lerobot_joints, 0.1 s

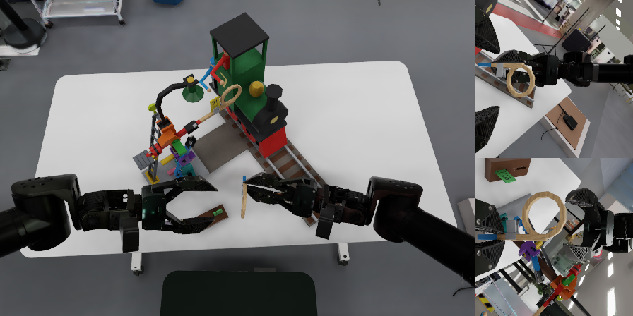R joints -43 -50 82 -77 0 -50 -3, 395 -28 130, 26 96 -10, 72 -12 69, 7. L joints -70 68 -107 -108 8 -32 -8, 335 44 172, 13 -93 -33, -76 13 -64, 69. Camera 161 -12 856, 39 1 -92, 0 -100 -1
{"right_j1.pos": -42.9, "right_j2.pos": -50.3, "right_j3.pos": 82.2, "right_j4.pos": -76.7, "right_j5.pos": 0.0, "right_j6.pos": -49.5, "right_j7.pos": -2.6, "right_grip.pos": 8, "left_j1.pos": -69.9, "left_j2.pos": 68.5, "left_j3.pos": -107.2, "left_j4.pos": -108.0, "left_j5.pos": 8.1, "left_j6.pos": -32.0, "left_j7.pos": -8.4, "left_grip.pos": 73}

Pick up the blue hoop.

{"right_j1.pos": -42.9, "right_j2.pos": -50.3, "right_j3.pos": 82.2, "right_j4.pos": -76.7, "right_j5.pos": 0.0, "right_j6.pos": -49.5, "right_j7.pos": -2.6, "right_grip.pos": 0, "left_j1.pos": -72.6, "left_j2.pos": 73.7, "left_j3.pos": -107.4, "left_j4.pos": -119.6, "left_j5.pos": 14.5, "left_j6.pos": -17.6, "left_j7.pos": -13.1, "left_grip.pos": 74}
